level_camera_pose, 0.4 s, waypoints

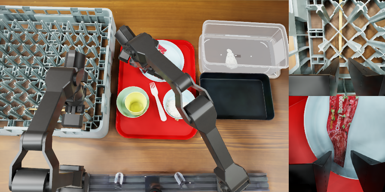R 12 868 408, 15 96 23, 88 -2 -47, 31. L -225 804 232, -14 99 1, 3 0 100, 14. Camera 900, 0 95 31, 100 0 0
R503717352515596523588498453031 L444701308486599501503500600014

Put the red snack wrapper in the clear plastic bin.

R503721353514596523588498453032 L434685307490599507501494600015
